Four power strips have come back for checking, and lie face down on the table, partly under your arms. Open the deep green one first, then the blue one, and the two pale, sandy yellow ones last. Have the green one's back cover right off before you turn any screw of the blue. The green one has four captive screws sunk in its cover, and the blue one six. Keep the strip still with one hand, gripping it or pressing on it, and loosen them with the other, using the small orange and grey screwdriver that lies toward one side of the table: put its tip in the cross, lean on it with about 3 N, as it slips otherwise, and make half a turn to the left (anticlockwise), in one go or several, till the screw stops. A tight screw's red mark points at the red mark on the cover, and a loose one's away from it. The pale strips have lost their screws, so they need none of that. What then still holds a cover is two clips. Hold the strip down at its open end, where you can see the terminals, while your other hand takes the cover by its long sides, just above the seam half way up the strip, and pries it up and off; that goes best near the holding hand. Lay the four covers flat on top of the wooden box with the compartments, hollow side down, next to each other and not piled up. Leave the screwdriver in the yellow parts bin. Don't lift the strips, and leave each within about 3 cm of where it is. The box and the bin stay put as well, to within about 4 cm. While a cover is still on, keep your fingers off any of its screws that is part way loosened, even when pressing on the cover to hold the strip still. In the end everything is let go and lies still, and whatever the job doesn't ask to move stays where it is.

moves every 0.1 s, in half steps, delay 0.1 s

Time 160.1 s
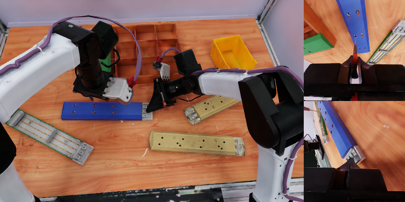C562 R505672339415553499547576545000 L455650333497600503473503404013

R544604481489508465500 L501502504
R544604481489508465500
R544604481489508465500 L501496504
R544604481489508465500 L501492504
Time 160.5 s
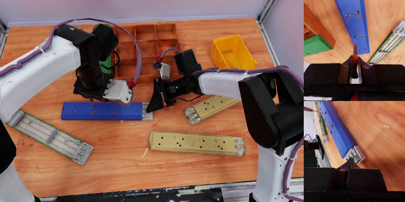C562 R505672339415553499547576545000 L455652333497600504473503404013

R544604481489508465500 L499492502
R544604481489508465500 L499492502
R544604481489508465500 L500492500
R544604481489508465500 L500492500
R544604481489508465500 L500492500
R544604481489508465500 L500492500
R544604481489508465500 L500492500
R544604481489508465500 L502492501
R544604481489508465500 L502492501
R544604481489508465500 L502494501
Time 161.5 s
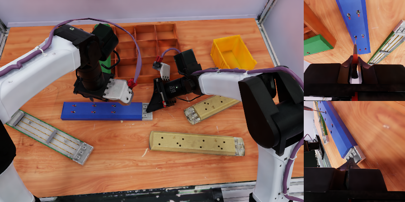C562 R505672339415553499547576545000 L455651333497600505473504404013

R544604481489508465500 L501496503
R544604481489508465500
R544604481489508465500
R544604481489508465500
R544604481489508465500 L499502502
R544604481489508465500 L501502503
R544604481489508465500 L499506502497500501490
R544604481489508465500 L499508502
R544604481489508465500 L499510502
R544604481489508465500 L499514502
R544604481489508465500 L499516502495500503490
R544604481489508465500 L499520502493500502490
R544604481489508465500 L498526499495500503490
R544604481489508465500 L499530502
R544604481489508465500 L500530500
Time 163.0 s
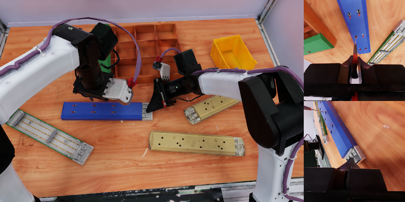C562 R505672339415553499547576545000 L455651334498600506473505404013

R544604481489508465500 L499530497495502503490
R544604481489508465500 L497530495492502504490
R544604481489508465500 L496528494492502504490
R544604481489508465500 L496526494492500504490
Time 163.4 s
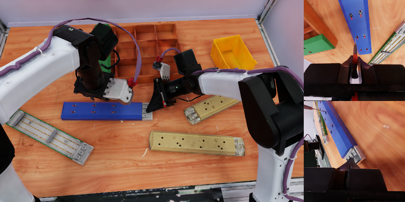C562 R505672339415553499547576545000 L455651334498600506473506404013

R544604481489508465500 L496526494492500504490
R544604481489508465500 L496524494492500504490
R544604481489508465500 L497520495495500503490
R544604481489508465500 L497518495495500503490
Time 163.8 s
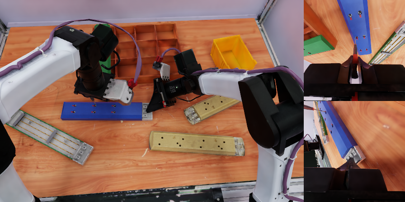C562 R505672339415553499547576545000 L455652334498600506473505404013

R544604481489508465500 L497518495495500503490
R544604481489508465500 L497492495
R544604481489508465500 L497464495498500499490
R544604481489508465500 L499472497
R544604481489508465500 L500480500
R544604481489508465500 L501488498
R544604481489508465500 L499494497
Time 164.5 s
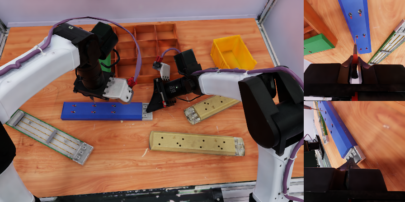C562 R505672339415553499547576545000 L455651334497600505473504404013

R544604481489508465500 L499498497
R544604481489508465500
R544604481489508465500
R544604481489508465500
R544604481489508465500 L501498496
R544604481489508465500 L501498496
R544604481489508465500
R544604481489508465500 L503496499
R544604481489508465500 L503496499
R544604481489508465500 L502496501
R544604481489508465500 L502496501
R544604481489508465500 L502496501
R544604481489508465500 L502496501
R544604481489508465500 L502496501
R544604481489508465500 L502496501
R544604481489508465500 L502496501
R544604481489508465500 L500496500
R544604481489508465500 L500496500
R544604481489508465500
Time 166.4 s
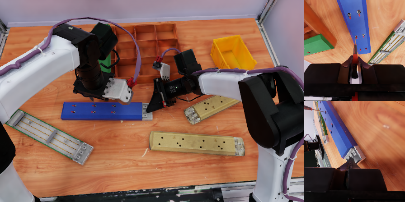C562 R505672339415553499547576545000 L455651334498600505473504404013

R544604481489508465500
R544604481489508465500
R544604481489508465500
R544604481489508465500
R544604481489508465500 L500502500
R544604481489508465500 L500504500
R544604481489508465500 L500506500499500502490
R544604481489508465500 L498510499
R544604481489508465500 L499512497497500503490
R544604481489508465500 L499514497494500504490
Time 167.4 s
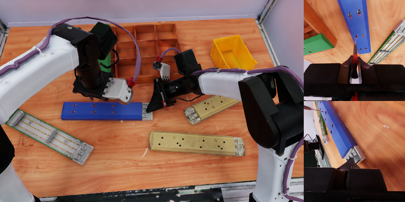C562 R505672339415553499547576545000 L455651334498600505473504404013

R544604481489508465500 L498516499494500504490
R544604481489508465500 L500518500494500504490
R544604481489508465500 L500524500
R544604481489508465500 L502530501497500503490
R544604481489508465500 L502528501
R544604481489508465500 L500528500
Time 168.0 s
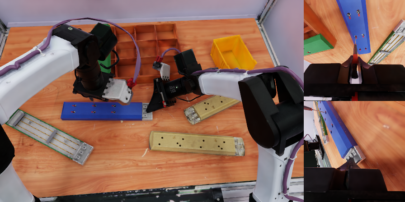C562 R505672339415553499547576545000 L455652333498600504473504404013

R544604481489508465500 L501520503
R544604481489508465500 L502520501
R544604481489508465500 L500520500
R544604481489508465500 L501520498
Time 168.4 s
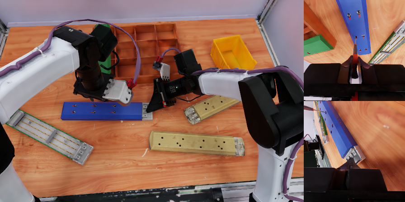C562 R505672339415553499547576545000 L455652334498600505473504404013

R544604481489508465500 L499518497
R544604481489508465500 L499516497
R544604481489508465500 L501508498
R544604481489508465500 L501504498
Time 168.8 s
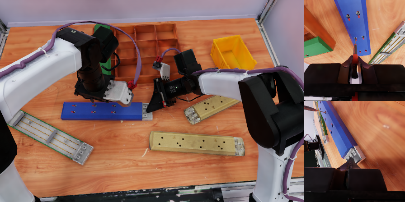C562 R505672339415553499547576545000 L455654334497600504473503404013

R544604481489508465500 L500504500
R544604481489508465500 L498504499
R544604481489508465500 L498504499
R544604481489508465500 L500504500
R544604481489508465500
R544604481489508465500 L500504500498456499490
R544604481489508465500 L499504502499412497490
R544604481489508465500 L499504502497372497490
R544604481489508465500 L500504500497350495490
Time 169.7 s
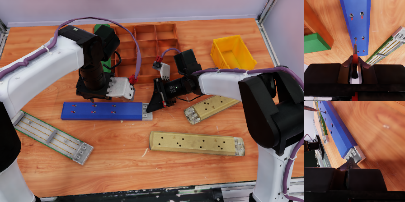C562 R505672339415553499547576545000 L456654332495600501507502400013

R544604481489508465500 L499504502500340494490
R544604481489508465500 L499504502501334492490
R544604481489508465500 L499504502503332492490
R544604481489508465500 L501504504503330492490
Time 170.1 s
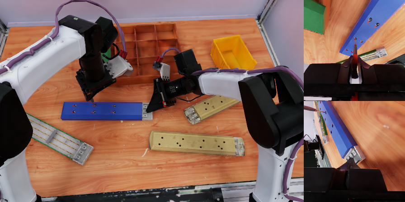C562 R505672339415553499547576545000 L458654331497600498566501425013

R544604481489508465500 L500504506502330494490
R544604481489508465500 L500504506499332496490
R544604481489508465500 L501504509499332496490
R544604481489508465500 L501504509499332496490
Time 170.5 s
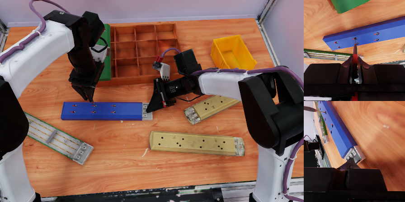C562 R505672339415553499547576545000 L460654331502600496600498493013

R544604481489508465500 L499504508501332498490
R544604481489508465500 L499504508501332498490
R544604481489508465500 L499504508501332498490
R544604481489508465500 L497504508501330498490
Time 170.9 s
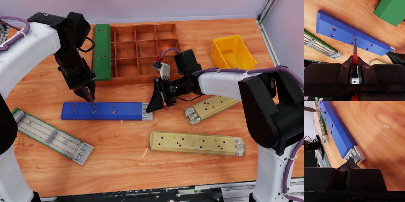C562 R505672339415553499547576545000 L462654333506600498576497565013

R544604481489508465500 L497504509498330499490
R544604481489508465500 L494504511498330499490
R544604481489508465500 L494504511498366499490
R544604481489508465500 L493502508500402500490
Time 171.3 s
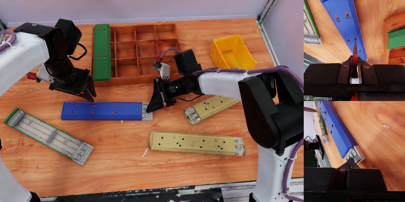C562 R505672339415553499547576545000 L462654336507600502511498599013

R544604481489508465500 L491470508499442502490
R544604481489508465500 L491438503501466504490
R544604481489508465500 L490438505503528505490
R544604481489508465500 L492444506506584506490
